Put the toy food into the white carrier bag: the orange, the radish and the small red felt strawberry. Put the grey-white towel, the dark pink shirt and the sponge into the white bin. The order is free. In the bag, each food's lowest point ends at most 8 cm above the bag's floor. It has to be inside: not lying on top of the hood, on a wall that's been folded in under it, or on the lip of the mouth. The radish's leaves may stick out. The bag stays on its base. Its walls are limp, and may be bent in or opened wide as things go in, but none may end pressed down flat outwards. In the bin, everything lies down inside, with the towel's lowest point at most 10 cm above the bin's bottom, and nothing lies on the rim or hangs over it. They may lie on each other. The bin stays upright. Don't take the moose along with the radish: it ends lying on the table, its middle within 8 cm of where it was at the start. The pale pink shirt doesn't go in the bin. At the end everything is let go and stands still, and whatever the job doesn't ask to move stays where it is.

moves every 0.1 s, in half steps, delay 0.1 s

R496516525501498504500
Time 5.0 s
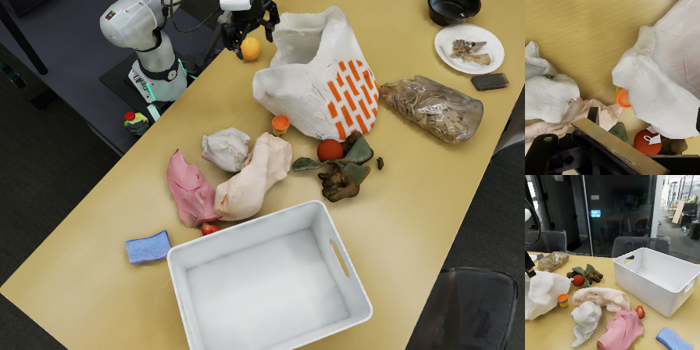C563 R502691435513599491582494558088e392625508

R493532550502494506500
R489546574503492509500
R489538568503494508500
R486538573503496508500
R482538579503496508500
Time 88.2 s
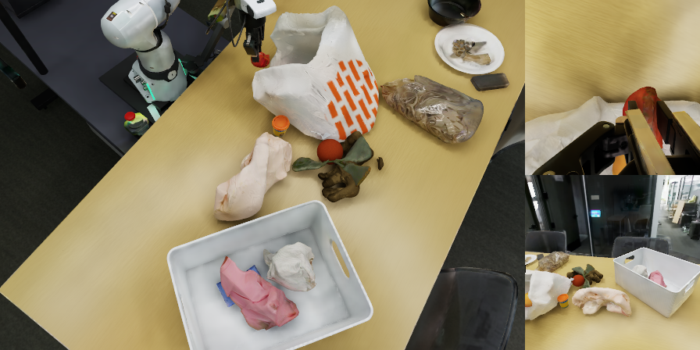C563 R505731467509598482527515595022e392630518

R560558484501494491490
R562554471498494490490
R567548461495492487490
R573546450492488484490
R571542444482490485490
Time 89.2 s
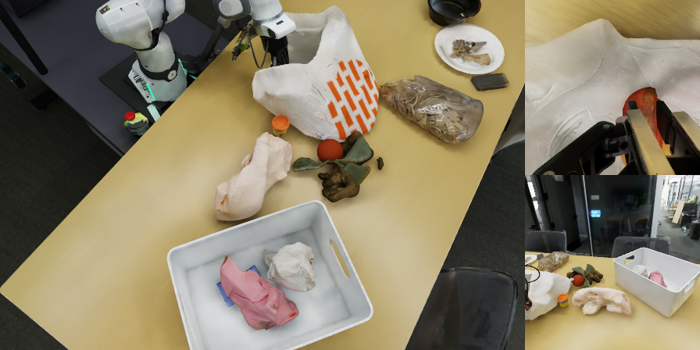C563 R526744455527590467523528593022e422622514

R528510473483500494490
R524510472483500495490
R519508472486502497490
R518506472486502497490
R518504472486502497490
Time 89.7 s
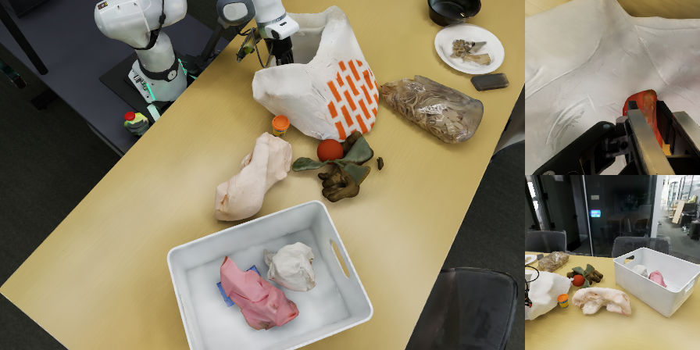C563 R530746453531586460524533591022e428624517

R515504471485502495490
R512502474486502497490
R506502476489502498533
R503500480491502499533
R502498482494502500533
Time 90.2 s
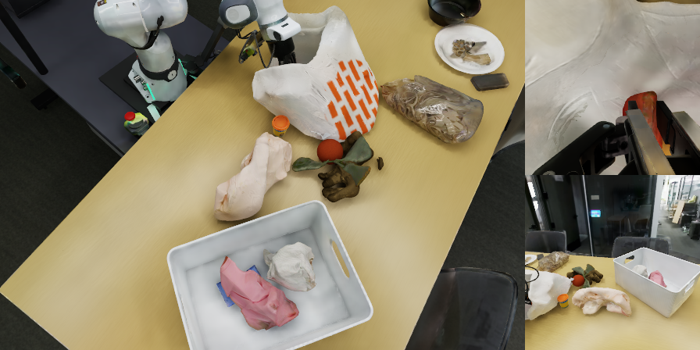C563 R532747451532584457525537590030e432625519

R501500485494500500525
R501500485494500500516
R500500487494500500506
R498500490
R501498496
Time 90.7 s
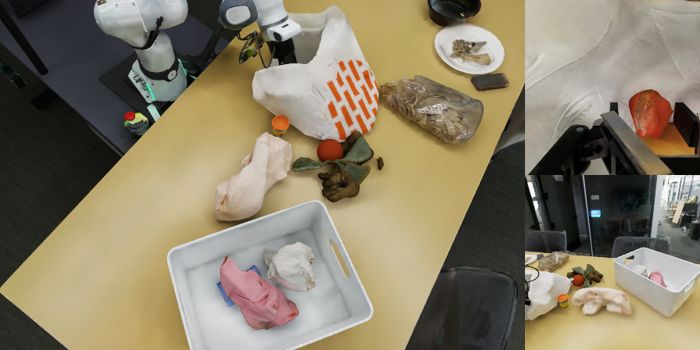C563 R532747449532583454525539589055e433626520

hold
hold
hold
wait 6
R476490517509502507500
R452476532517504513500
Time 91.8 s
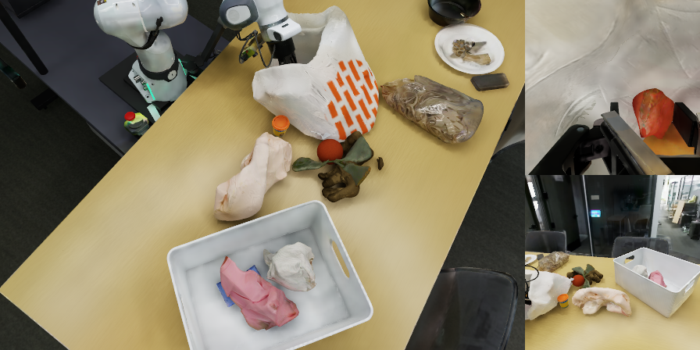C563 R532746449532583454525540588054e430626521

R432466546524504519500
R436472547523502517500
R418464555527502520500
R400452560532506523500
R400420558533516514500
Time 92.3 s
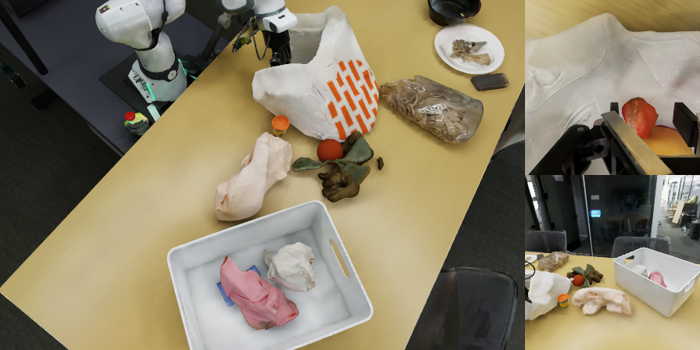C563 R522740456520592465527529592054e414626519

R412390556531526504500
R443366536530532495500
R470352517531538491500
R502356489533542490500
R527368469535544491500
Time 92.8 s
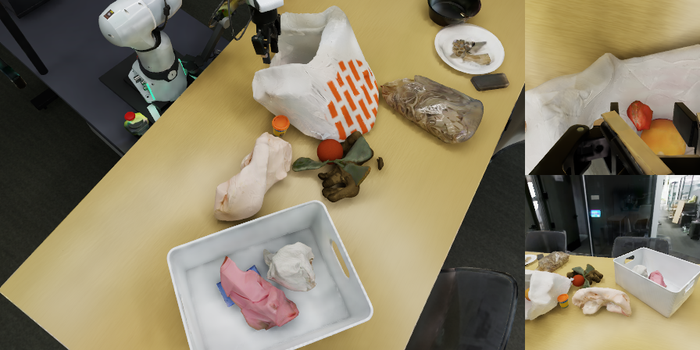C563 R513716460517596477547513587054e397631522

R544404450534540494500
R553434440535536496500
R556460439533530498500
R546482462530520500500
R548494461530520500500
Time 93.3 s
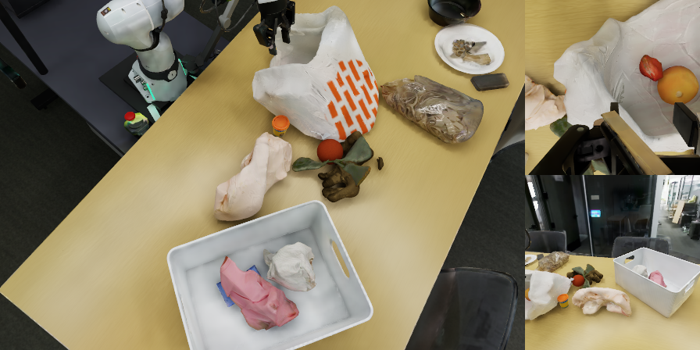C563 R520701447518597484567500575054e405628521

R550500456529522498500
R555502446531524497500
R546504458526518497500
R548512451526518497500
R551520447526522495500
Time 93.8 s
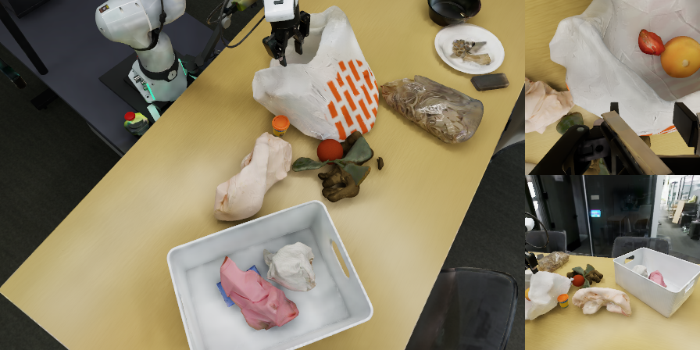C563 R527701437518598492576491564054e417621510

R558526436527524492500
R548524451523518494500
R549532448523520494534
R550538445523522494534
R554542438525526493532
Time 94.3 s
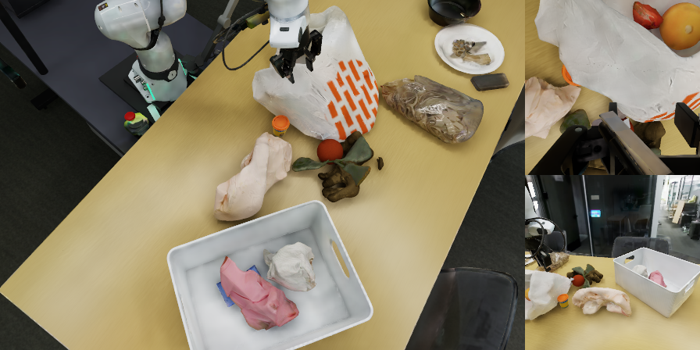C563 R533705425521598499585482550066e426617498

R546538451521518494522
R545544449521520494513
R544548446521522494500
R546554439523524494500
R537546450519518495500
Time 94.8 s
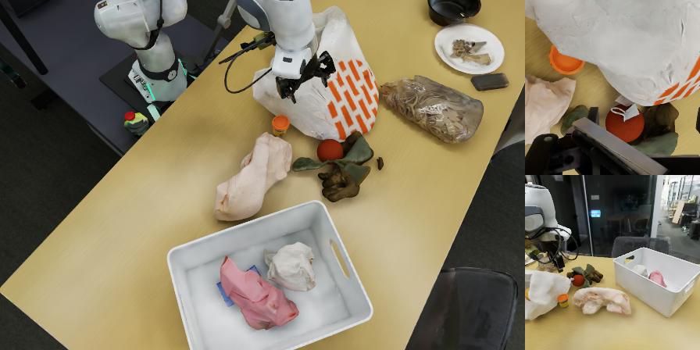C563 R539711414525597505590474535088e432616483

R536552446519520495500
R537556444519522495500
R536560442521524494500
R532552452519518495500
R528550456518516496500
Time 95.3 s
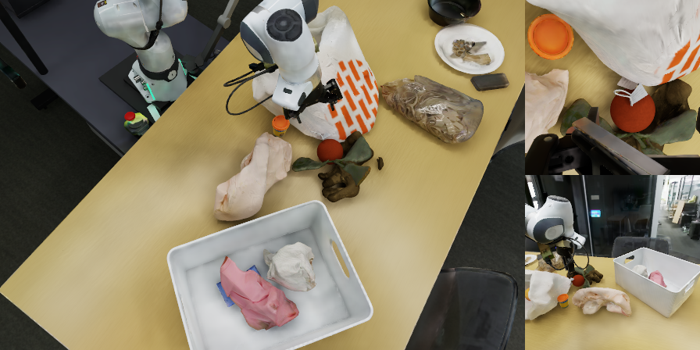C563 R543719403530595510593468519088e437617469

R524544461516514496500
R522540466514512497500
R518536474513510500500
R515532477511508500500
R513530483510508498500
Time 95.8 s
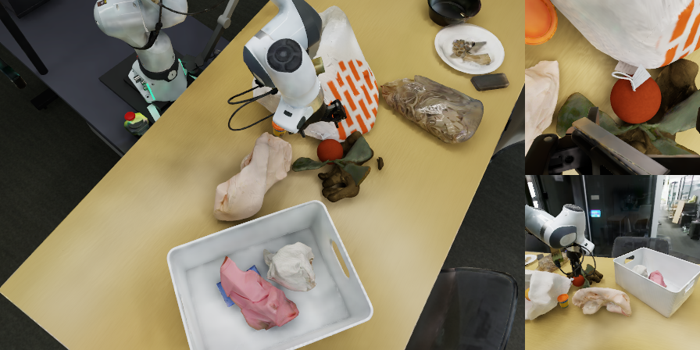C563 R546724396533594513594466509088e439619459

R509528484508506499500
R508528486508506499500
R506526487508506499500
R506526487508506499500
R505522492506504500500
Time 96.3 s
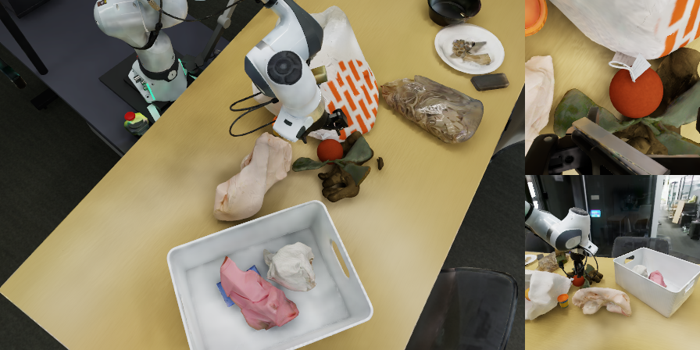C563 R547727393535593514593465504088e440621455

R505520496506502500500
R504516501
R503514503
R501514504
R501514504
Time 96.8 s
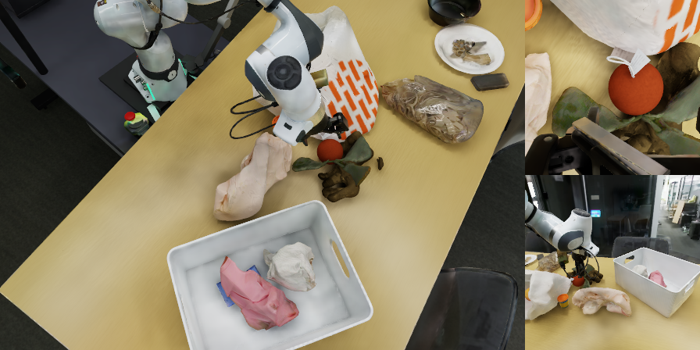C563 R548728392535592515593464502088e441621453

R501514504
R501510504
R501504504
R501500504
R502496506
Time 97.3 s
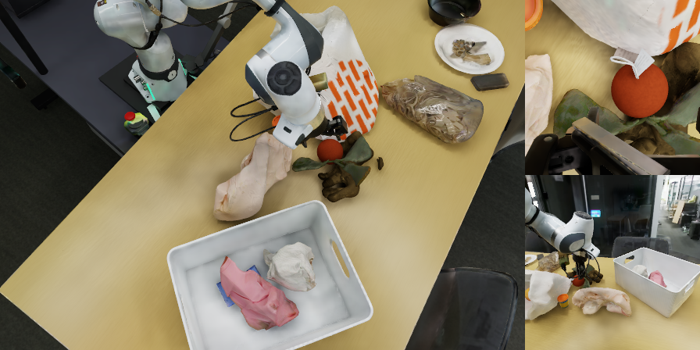C563 R548730392535592516593464501088e441622452

R501496504
R499498504
R497498503
R496498501
R496498501
R496498501
R497498503
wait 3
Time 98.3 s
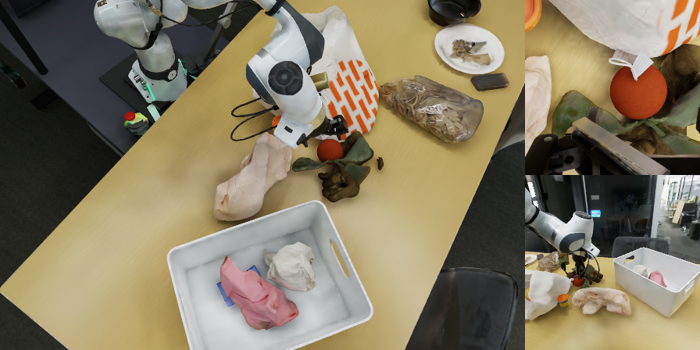C563 R548730392535592517594465502088e442623451

R511524507500494500500
R521552511500490500500
R529572515500488500500
R535592513498490501500
R541604506496492499500
R536590500495494498500
R528568496
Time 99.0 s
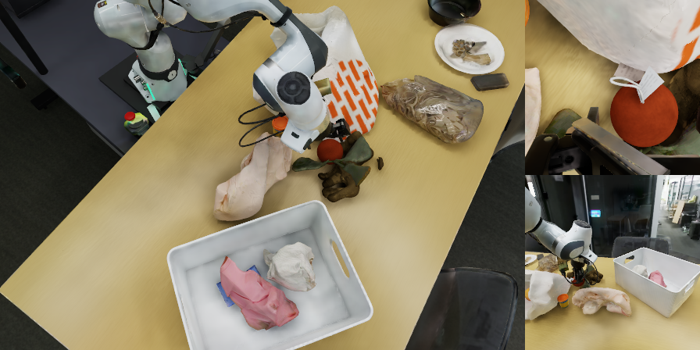C563 R552742397533592520594465506088e445626446

R523546492
R517526489
R515516488493500498500
R515514488493500498500
R513514489
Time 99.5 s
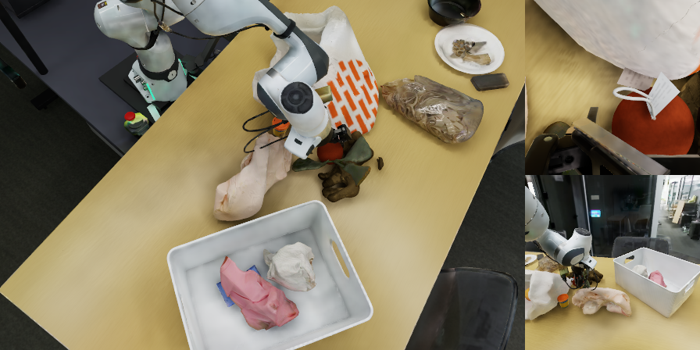C563 R554747397533592520593465506088e447628442

R513516489
R511516490
R511516490496500499460
R511516490496500499460
R511514490496500499460
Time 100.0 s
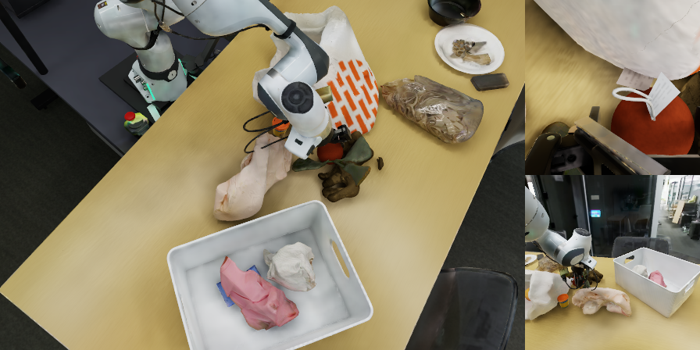C563 R554747397533592520593465507076e447628442

R512512491497502499460
R509510495498502501460
R504510499500502500460
R500508500500500500460
R498506501500500500460
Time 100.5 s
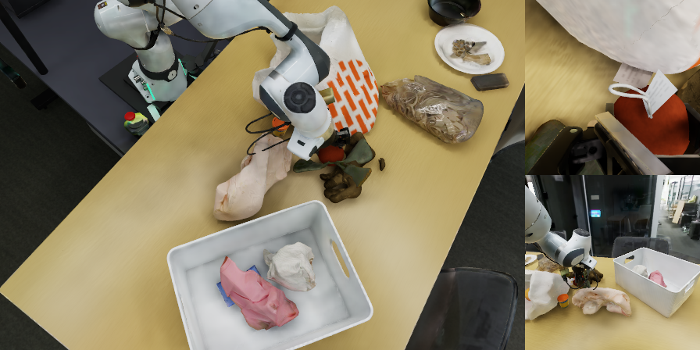C563 R555748396534592518593465507062e448629442

R499506503
R499506503
R497506503
R497506503
R497458503
R497410503
R496362506
R491324512501498504490
R487350516
R479348529502498506490
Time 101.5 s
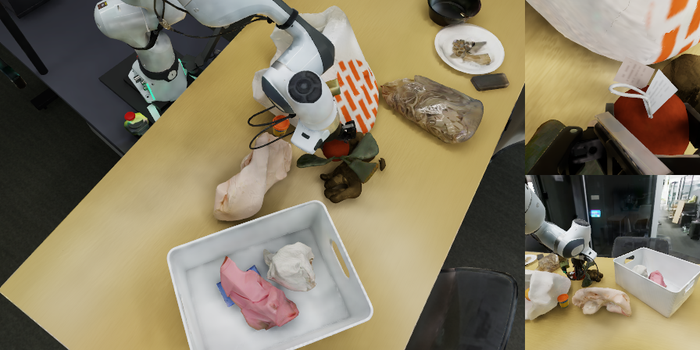C563 R557732394533593517593465508062e446626446

R473350542505496507490
R476384539506496504490
R480416533
R482450526
R485472523
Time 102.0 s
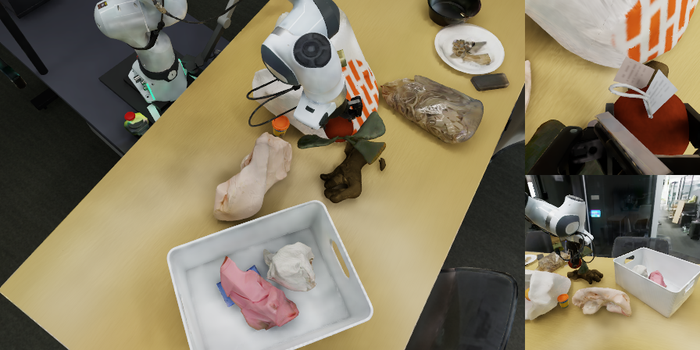C563 R555716397530594517594468510062e443622454

R487480522
R489480521
R489480517
R490482512
R492488507
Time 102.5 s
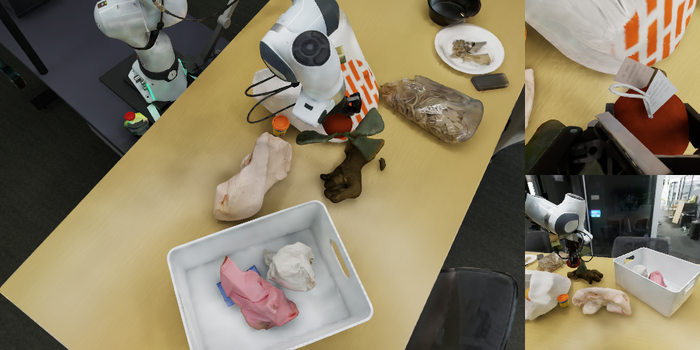C563 R555714399530593520594468508062e442621455

R493496505
R496502501
R497506499
R499506498
R501504497
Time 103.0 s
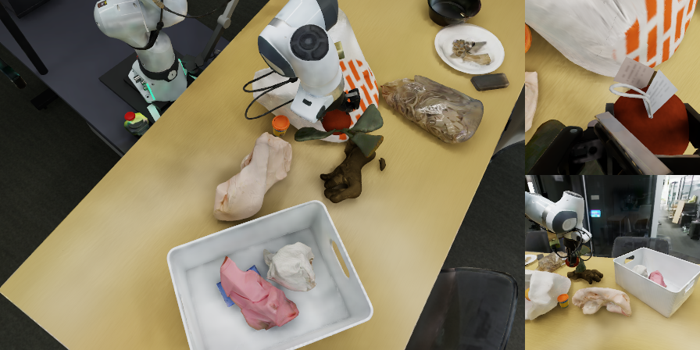C563 R553713400530593520594468509062e441620457

R503502497
R505500496
R505500496
R505500496
R505500496
R505500496
R493460522499500503490
R479422548499498504490
R458400583499496509490
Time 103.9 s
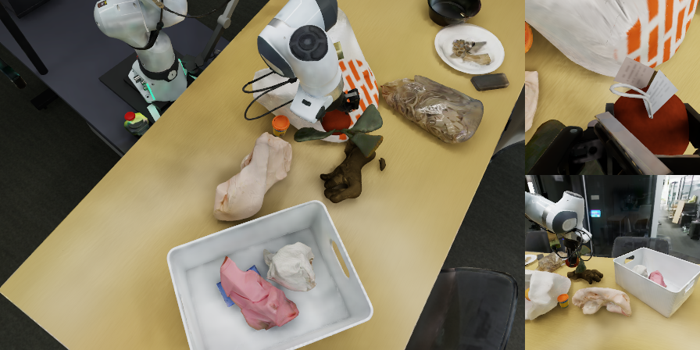C563 R553711401530593520594468509062e440619461

R440388609500494511490
R430410613498496511490
R424438607498498511490
R423462598498498511490
R437482572499498509490
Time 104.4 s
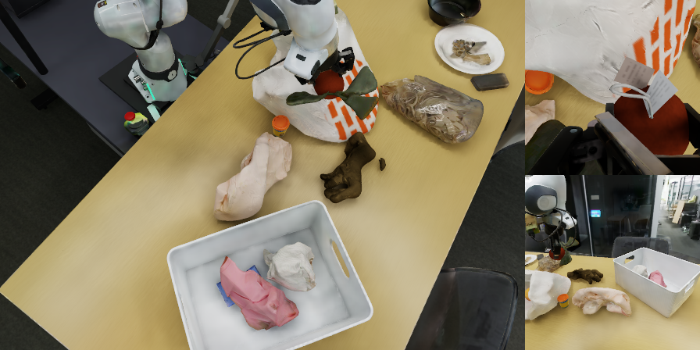C563 R545694419525594521595472513062e434616478

R438488569498498507490
R436490570500498506490
R431490580501496508490
R439490567500498506490
R436490570500498506490
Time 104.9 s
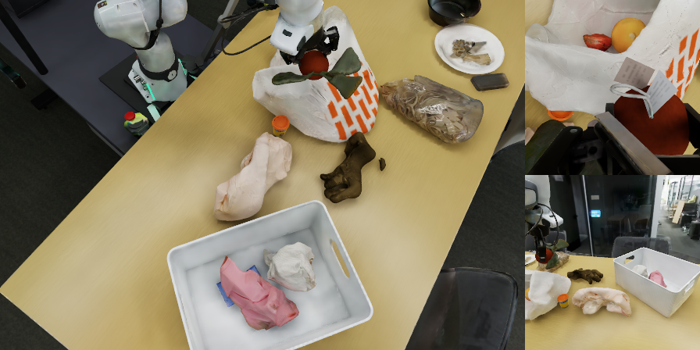C563 R536693431521595521596475515062e429616492

R432492572
R427494580500498506490
R437494566
R436496568499498504490e443520566
R431500572499496504490e439524565
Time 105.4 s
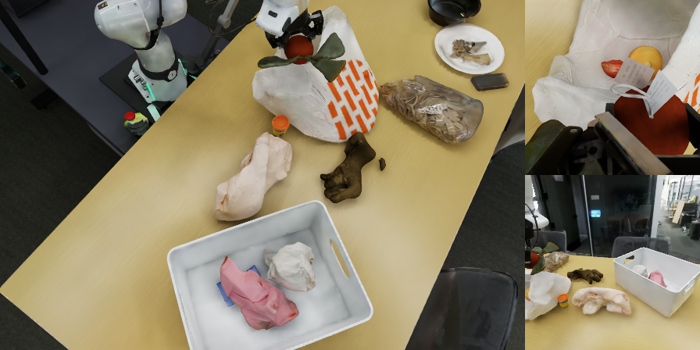C563 R527692443518596521596478516062e422619505

R424502579502496506490
R436502564
R434504565
R431508568501498504490
R424512577502498506490
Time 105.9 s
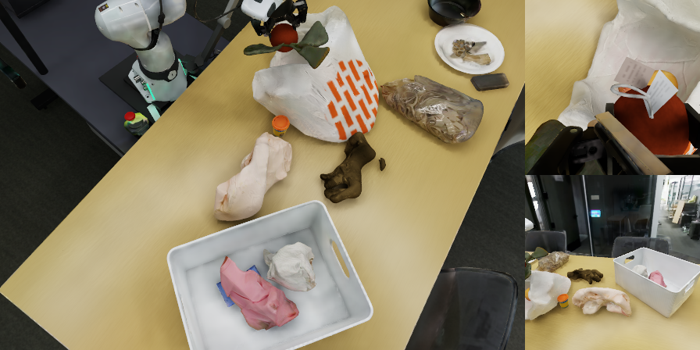C563 R518693454515596522596481518062e413623515

R436508564
R433512563499498504490
R430514564
R424520571502498506490
R437516559
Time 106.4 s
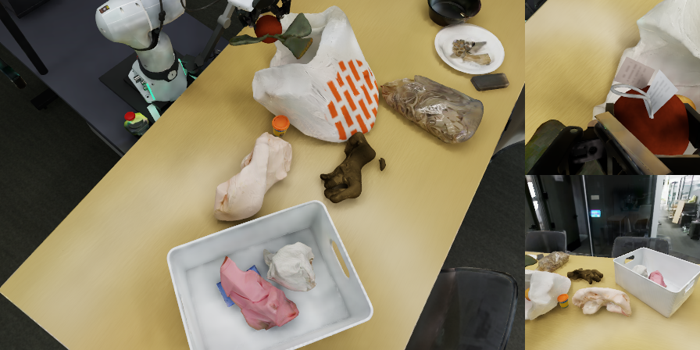C563 R507696465512597522596484521062e404630524

R434522558
R432526559501500504490
R423534564502500506490
R436526553
R437536549
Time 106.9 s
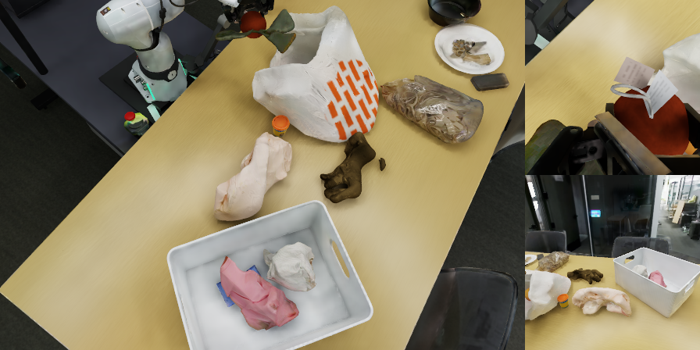C563 R496702474508597522596486524062e395638530

R437546544501504504490
R431560544502502506490e429560515
R445548537502504506490
R461558523502502510490
R476570509500502513490
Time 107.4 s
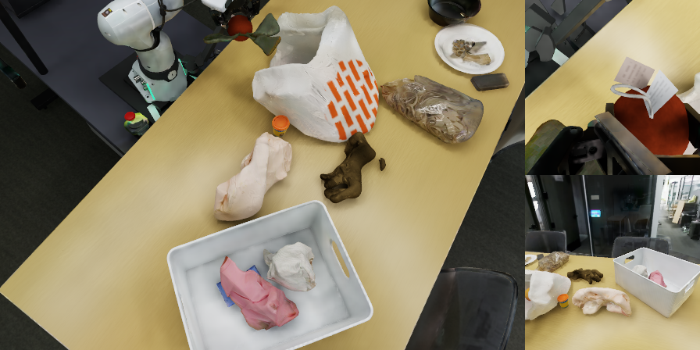C563 R487711480506597523596488525062e387645533

R486586497502502516490
R493568494501502515490
R520562486502500510490
R545554477501496504490
R564558470
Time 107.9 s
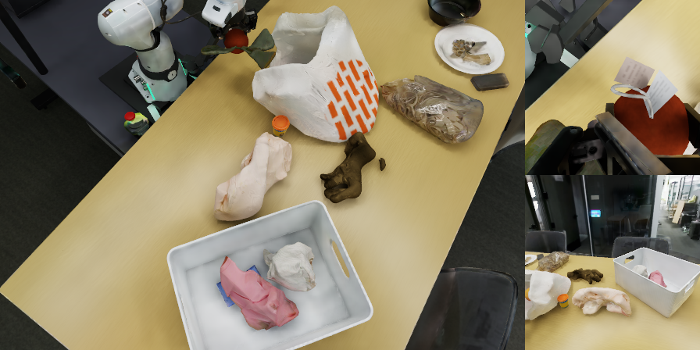C563 R487724478502598522597493524062e389642532

R553546476503496503490
R565538479502504499490
R580528481496512495490
R587522483493516492490e570462483
R593520485491520493490e572468487
